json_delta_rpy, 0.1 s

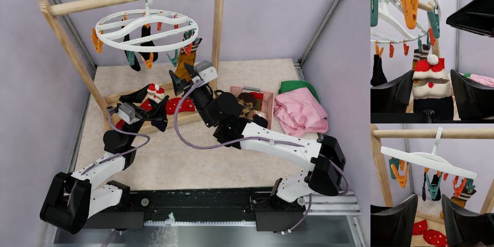R 309 56 444, 79 49 36, 52 -85 2, 47. L 296 139 346, 64 -54 55, -62 -79 -6, 71. Camera -158 16 955, 48 4 -88, 0 -100 -4

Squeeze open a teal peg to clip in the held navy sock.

{"right": {"position": {"x": 2.3, "y": 1.6, "z": 0.7}, "rotation": {"roll": 0.9, "pitch": -0.8, "yaw": -0.5}}, "left": {"grip": 0.70}}
